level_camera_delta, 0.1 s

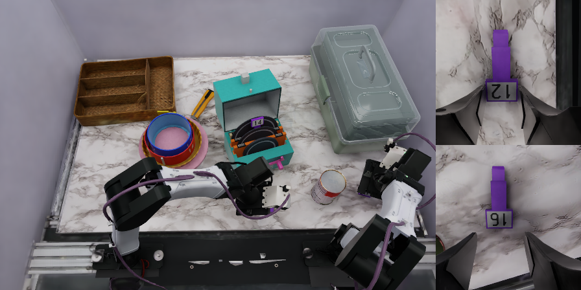R 463 907 343, 17 86 49, 95 -1 -32, 57. L 100 936 299, 51 86 -6, -13 0 -99, 37. Camera 956, -1 88 48, 100 1 0

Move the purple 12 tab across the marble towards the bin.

R500500500500500500501 L500500500500500500517
